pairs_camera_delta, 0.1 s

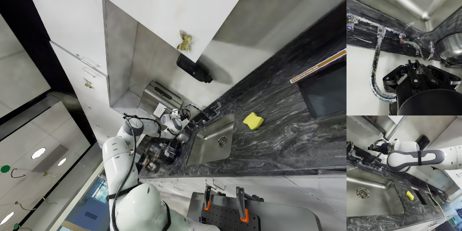R 145 28 1157, 66 -1 76, -53 70 47, 21. Camera 477, -84 -54 -13

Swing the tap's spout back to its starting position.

position x=+3 y=-6 z=+14 rotation rx=+0.9 ry=-0.9 rz=-1.1 grip=-21
